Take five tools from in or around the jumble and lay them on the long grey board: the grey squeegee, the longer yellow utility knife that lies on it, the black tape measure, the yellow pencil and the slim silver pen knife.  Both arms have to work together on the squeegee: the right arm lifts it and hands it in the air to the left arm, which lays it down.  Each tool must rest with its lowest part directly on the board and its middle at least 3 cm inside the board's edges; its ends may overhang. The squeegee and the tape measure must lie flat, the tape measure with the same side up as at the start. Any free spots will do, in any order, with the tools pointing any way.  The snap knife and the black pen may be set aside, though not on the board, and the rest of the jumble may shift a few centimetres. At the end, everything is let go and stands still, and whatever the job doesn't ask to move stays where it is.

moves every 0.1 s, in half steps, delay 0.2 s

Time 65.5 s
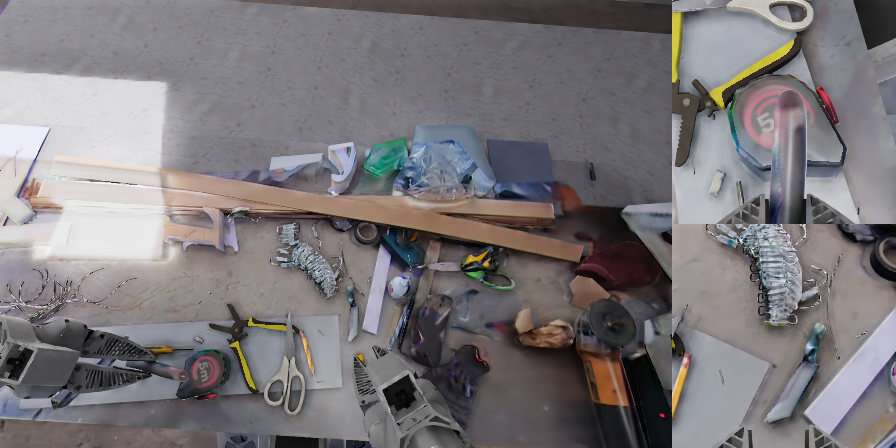C568 R522645249484588545592497539027e611545183 L425654242549586489480499402017e366552174

R515520494492548503496 L465482518508506499490
R515522494492546503500e461454552 L466496502
R519522494494546501500 L465492508502504498490
R519512506496548501500 L463496505502506498490
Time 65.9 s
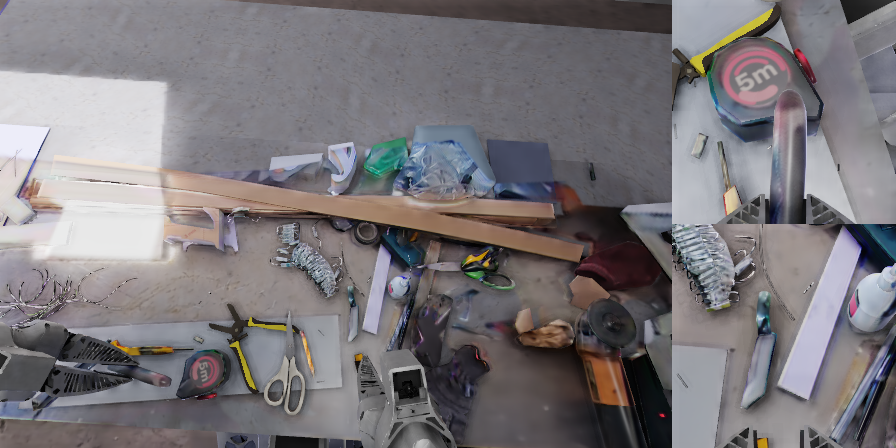C568 R526650246497591542600501504021e606543191 L417655241549586488477499403017e367549175

R518516500494544501495 L462490513506506499490
R516514502496540501495e457482541 L461494507504506499490
R512512500496534501500e463486534 L453506502502508500490
R507508505498526502500 L450508510504510501490
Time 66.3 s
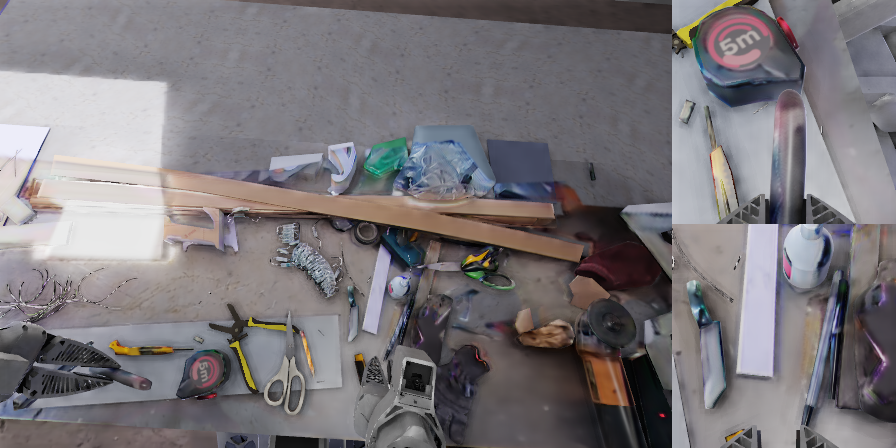C568 R530654245509593537596502472015e598538199 L408657239549586485475498403017e368546178

R503506504498520502500 L463520507504508501490
R506506501498516500500 L473532505504506501490
R504506501498512500500e484496512 L490534501
R502504500498510500500e487494508 L500530500
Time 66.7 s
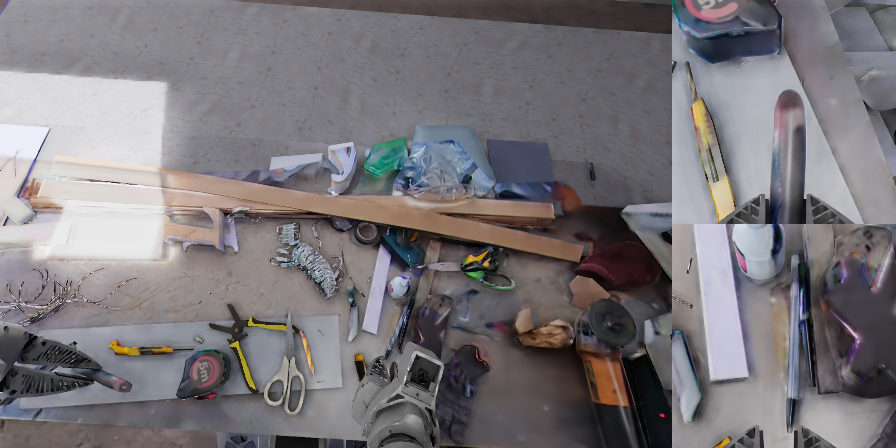C568 R532655245514594533590502456015e594537203 L398662239548586485470500405017e371547184

R501498506 L506522501e517500526
R499498506 L504520501e519496527
L506502519
L506506513
